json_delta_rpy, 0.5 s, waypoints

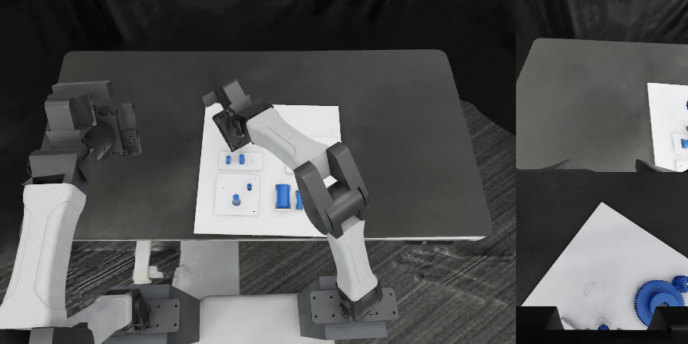R 422 1 35, 42 24 -88, 51 -86 1, 30. L 339 249 225, 74 0 -67, 1 -100 1, 74. Camera -39 -22 909, 39 -2 -92, -5 -100 1

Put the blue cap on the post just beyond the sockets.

{"right": {"position": {"x": -0.4, "y": 0.2, "z": 48.3}, "rotation": {"roll": 0.2, "pitch": -0.3, "yaw": 0.0}}, "left": {"position": {"x": 0.0, "y": 0.1, "z": 0.0}, "rotation": {"roll": 0.0, "pitch": 0.1, "yaw": 0.1}}}
